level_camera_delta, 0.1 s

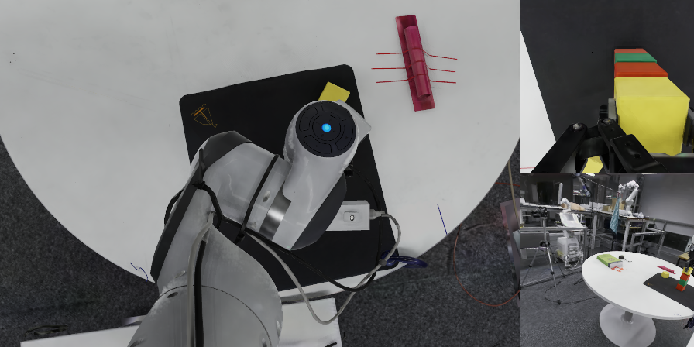R 72 968 168, 1 100 0, -100 1 -1, 51. Camera 1153, -1 98 18, 100 1 0

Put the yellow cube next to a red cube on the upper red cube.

R499504500500500501460
